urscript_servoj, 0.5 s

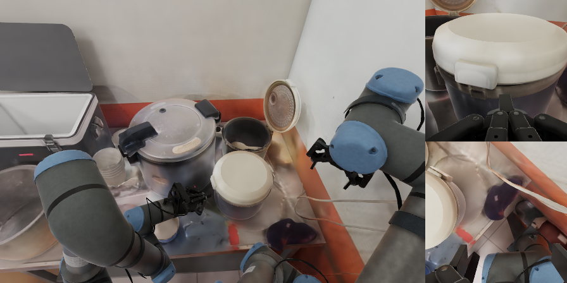R joints 46 -125 92 -62 -90 2, 242 -353 490, 6 -6 -100, -72 -69 -1, 88. L joints 36 -71 152 -241 -97 2, 362 -26 200, 45 -83 -34, -88 -48 0, 0. Camera -81 -9 999, 68 -5 -73, -5 -100 1
servoj([0.8102, -2.1760, 1.5999, -1.0841, -1.5664, 0.0293]) # right
rq_move(0) # right
servoj([0.6229, -1.2448, 2.6564, -4.2060, -1.6855, 0.0313]) # left
rq_move(255) # left

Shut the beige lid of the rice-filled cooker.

servoj([0.5867, -1.1978, 2.6128, -4.2116, -1.6352, 0.0130]) # left
